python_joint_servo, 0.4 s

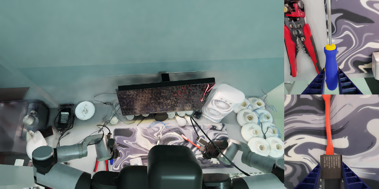R joints -29 -93 70 -122 -58 31 -91, 219 -325 31, 17 24 -96, 80 -60 -1, 37. L joints -43 87 -73 -139 61 65 17, 161 271 79, -4 -1 -100, 3 -100 1, 23. Camera 60 54 1274, 41 2 -91, 1 -100 -2
right.servo_j([-0.499, -1.617, 1.217, -2.131, -1.010, 0.546, -1.582])
right.gripper.move(0.037)
left.servo_j([-0.754, 1.516, -1.274, -2.428, 1.058, 1.135, 0.297])
left.gripper.move(0.023)

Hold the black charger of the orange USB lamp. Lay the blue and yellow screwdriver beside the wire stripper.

right.servo_j([-0.738, -1.432, 1.251, -1.978, -1.295, 0.736, -2.149])
right.gripper.move(0.000)
left.servo_j([-0.591, 1.864, -1.361, -2.306, 1.157, 0.741, 0.684])
left.gripper.move(0.000)
